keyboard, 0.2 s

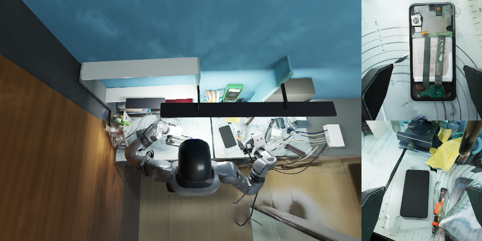R 324 891 181, -33 59 73, 93 6 37, 82. L -41 1006 217, 47 87 -12, -24 0 -97, 73. Camera 1082, -1 96 30, 100 1 0

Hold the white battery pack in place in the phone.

L> w1 z9
